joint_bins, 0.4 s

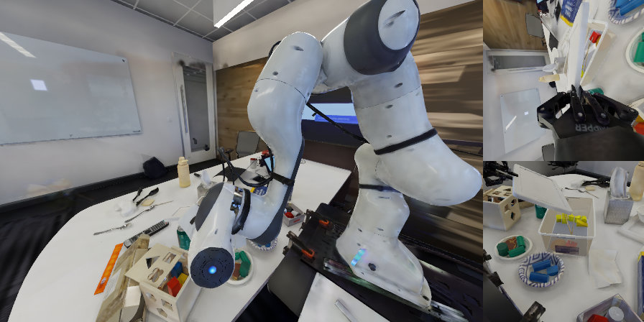R joints 35 30 19 -126 -86 108 63, 465 294 254, 74 -49 -45, -36 27 -89, 12. Camera 81 547 649, 63 -70 -34, -74 -68 3

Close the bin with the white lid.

124 143 117 149 141 112 129 0
